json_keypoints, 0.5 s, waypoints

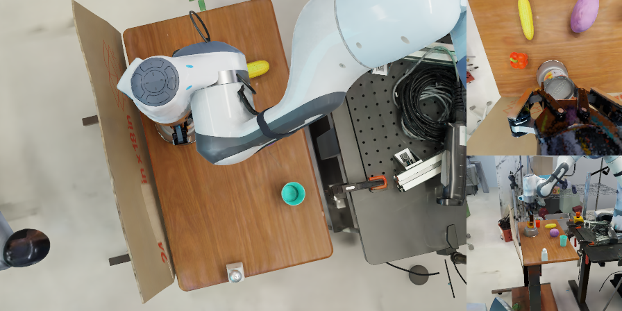R 667 -71 92, 0 -2 -100, -1 100 -2, 65. Camera 590 105 1156, -1 -7 -100, -98 18 0
{"arm": {"points": [667.6, -68.8, 211.6, 667.6, -113.0, 92.3, 666.7, -28.3, 91.0]}}

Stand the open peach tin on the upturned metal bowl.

{"arm": {"points": [671.3, -74.1, 200.0, 671.6, -96.4, 79.9, 671.7, -51.0, 80.0]}}
